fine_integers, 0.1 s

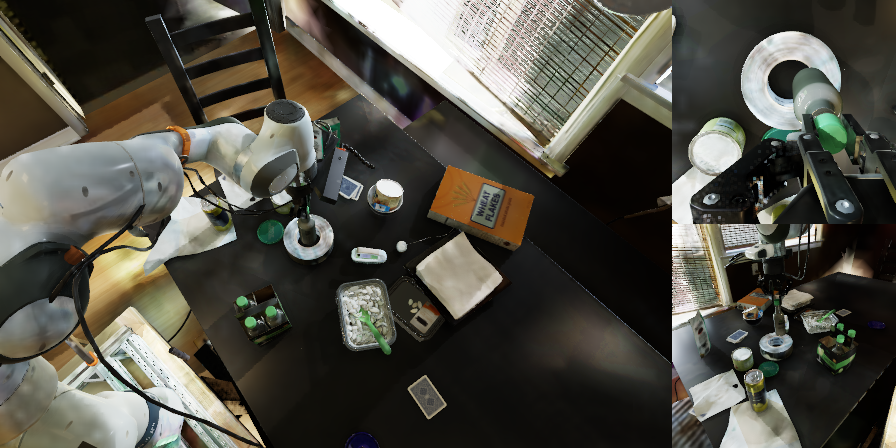R 595 46 244, -1 -3 -100, -87 -50 2, 25. Camera 311 -319 1065, 33 30 -89, 65 -76 -1
59477,4571,24357,26943,-15590,23,2541

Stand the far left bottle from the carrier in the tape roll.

60254,5629,22660,27180,-15582,21,965
